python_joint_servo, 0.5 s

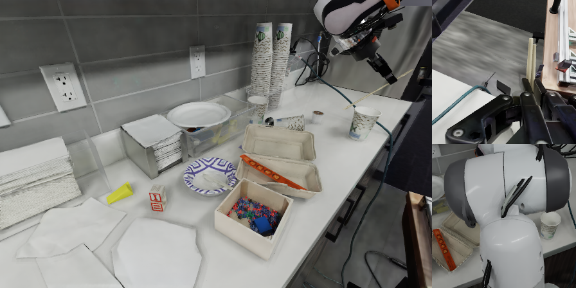R joints -6 11 -32 -109 -30 83 -44, 274 -380 242, -75 -14 -65, -19 98 0, 9. Camera 376 502 430, 46 -71 -54, -84 -55 0
arm.servo_j([-0.097, 0.190, -0.551, -1.900, -0.521, 1.457, -0.760])
arm.gripper.move(0.009)

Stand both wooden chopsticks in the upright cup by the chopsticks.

arm.servo_j([-0.159, 0.329, -0.586, -1.832, -0.590, 1.367, -0.784])
arm.gripper.move(0.000)
